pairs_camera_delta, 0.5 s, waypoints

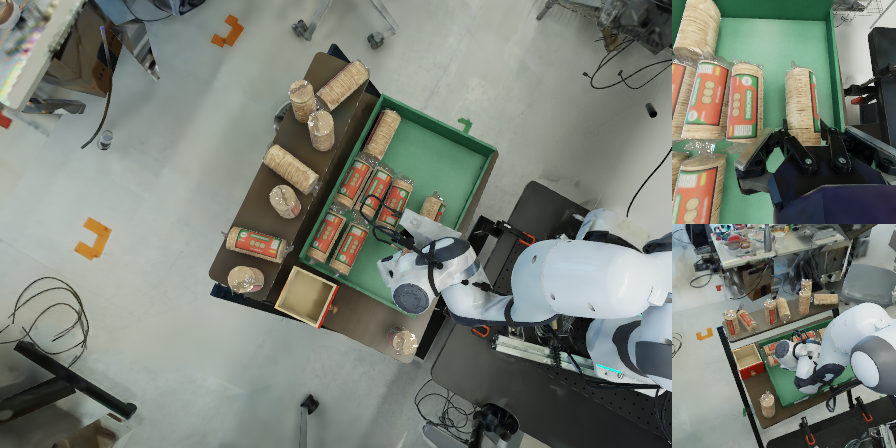R 223 25 1188, 23 -35 91, 91 41 -8, 54. Camera 1225, 0 -12 -99

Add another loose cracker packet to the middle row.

position x=-32 y=-21 z=+1 rotation rx=+3.2 ry=-0.1 rz=-0.9 grip=-39
